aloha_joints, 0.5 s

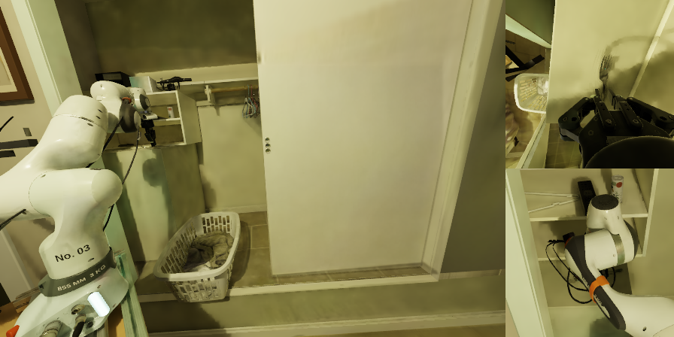R joints 54 37 13 -47 -10 96 95, 675 -378 837, 18 -13 -98, 84 -50 22, 25. Camera -592 -87 861, 70 -68 -23, -71 -70 -8
[0.946, 0.640, 0.233, -0.828, -0.167, 1.677, 1.662, 0.28]

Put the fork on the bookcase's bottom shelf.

[0.939, 0.632, 0.231, -0.893, -0.160, 1.753, 1.693, 0.28]
